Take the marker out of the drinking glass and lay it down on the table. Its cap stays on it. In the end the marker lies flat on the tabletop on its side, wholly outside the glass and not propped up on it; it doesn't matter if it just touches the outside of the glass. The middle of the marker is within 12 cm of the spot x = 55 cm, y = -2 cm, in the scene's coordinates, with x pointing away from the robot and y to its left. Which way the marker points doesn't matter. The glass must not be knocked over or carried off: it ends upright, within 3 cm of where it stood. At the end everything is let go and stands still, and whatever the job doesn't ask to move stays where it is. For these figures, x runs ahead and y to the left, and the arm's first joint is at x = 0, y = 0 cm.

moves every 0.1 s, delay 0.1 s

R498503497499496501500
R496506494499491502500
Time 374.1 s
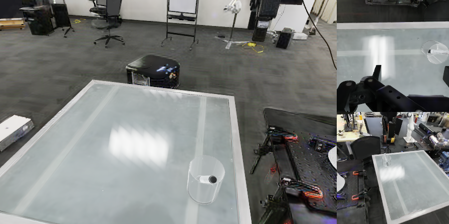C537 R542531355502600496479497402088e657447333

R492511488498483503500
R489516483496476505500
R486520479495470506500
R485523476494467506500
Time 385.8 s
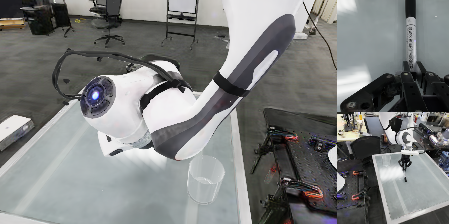C537 R493613358525583550590498457015e565478323

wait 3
R500500500500500500540
R500500500500500500540
R500498499500500500540
R499496499500500500540
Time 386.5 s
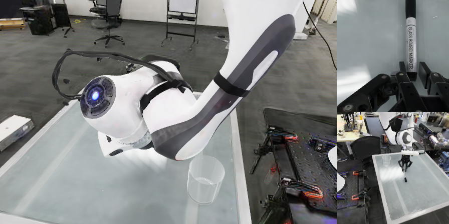C537 R493613358525583550590498457030e565478323

R498486496500500500540
R497477494500500500540
R496462489500500500534
R496449485499500500525
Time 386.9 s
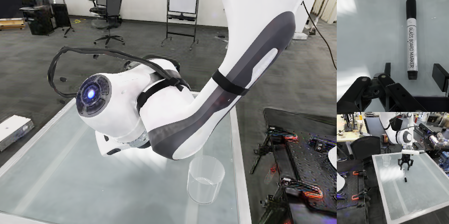C537 R492611358526582551590499457068e566477323

R496444484499499500515
R498445484499499500506
R501456487
R503468490498498499500
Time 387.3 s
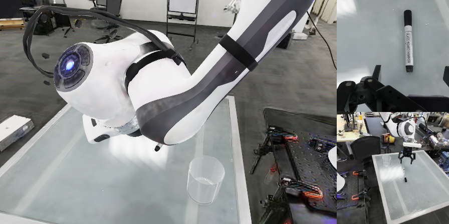C537 R489597354526582551589500455089e569472324

R504482494498497499500
R505491496498497499500
R506495497498497498500
R506496498498497498500
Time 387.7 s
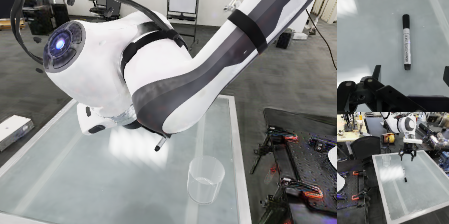C537 R489591352525582551589500455089e572470324

R506496497498497498500
R505496497498497499500
R505496497
R506497498
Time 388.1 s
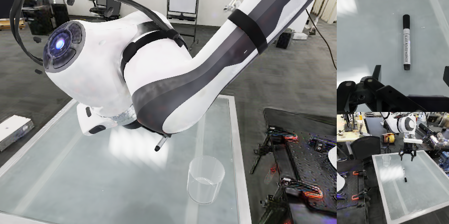C537 R489591352525582551590499457089e572469324

R506498499
R504499499
R502500500
hold
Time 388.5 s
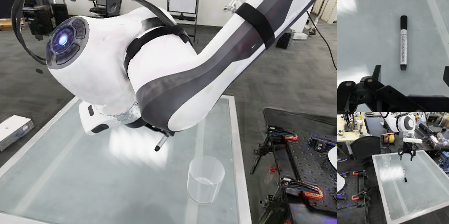C537 R490590352525583551591498458089e573468324

R499502500
R498503500
R498502500
R498502499
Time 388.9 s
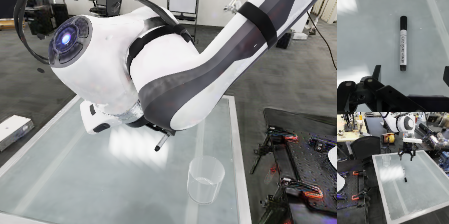C537 R490590352525583550591499458089e573468324

R498501499
hold
hold
hold
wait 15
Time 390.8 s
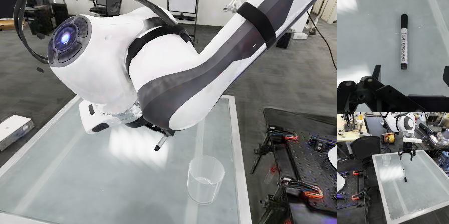C537 R490590352524583550591499458089e573468324

done
